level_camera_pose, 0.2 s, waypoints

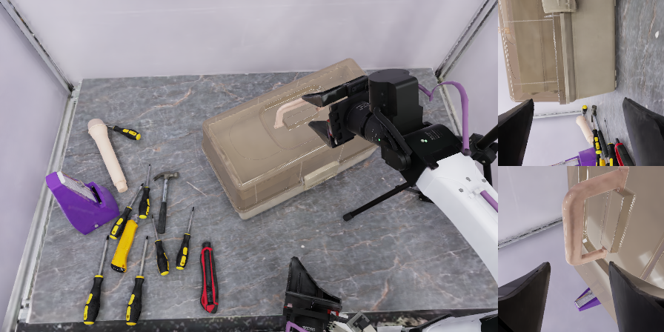R 121 565 411, -38 55 75, 26 84 -48, 56. L 88 736 128, 21 14 97, 4 99 -15, 82. Camera 842, -1 89 45, 100 1 0
R530641353462555575526584452056 L522684282521514597504599485082

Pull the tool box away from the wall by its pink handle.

R529638354461552576524586454056 L526679280524509597504599490083
